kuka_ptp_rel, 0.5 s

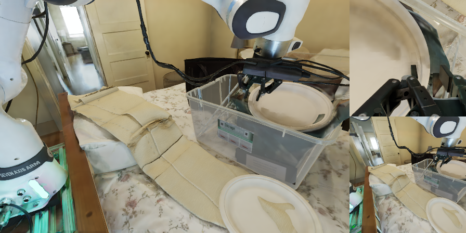R joints -24 39 3 -77 16 117 -64, 716 -214 296, 17 24 -96, -61 79 9, 37. Camera 187 -546 560, 45 73 -52, 84 -54 -4

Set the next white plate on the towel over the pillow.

PTP_REL {A1 0.09, A2 0.17, A3 0.06, A4 -0.61, A5 0.03, A6 0.87, A7 -0.02}
GRIP(36.8)
